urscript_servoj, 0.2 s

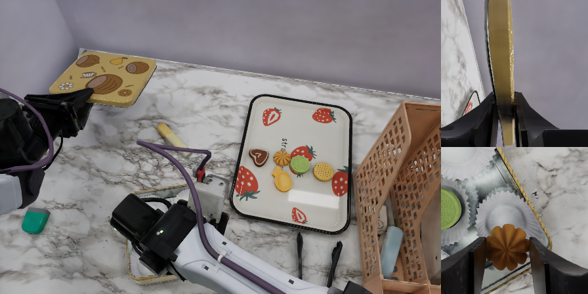R joints 65 126 106 -62 34 71, 248 69 71, 54 -15 -83, -17 -98 7, 42. L joints 15 94 45 38 15 -88, 471 358 190, 98 1 -20, 20 1 98, 12. Camera 49 -7 752, 53 10 -84, 19 -98 0
servoj([1.1267, 2.2060, 1.8454, -1.0870, 0.5970, 1.2365]) # right
rq_move(128) # right
servoj([0.2702, 1.6380, 0.7817, 0.6590, 0.2574, -1.5413]) # left
rq_move(219) # left

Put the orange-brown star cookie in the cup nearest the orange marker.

servoj([1.1398, 2.2018, 1.8581, -1.0848, 0.6379, 1.2353]) # right
rq_move(165) # right
rq_move(255) # left
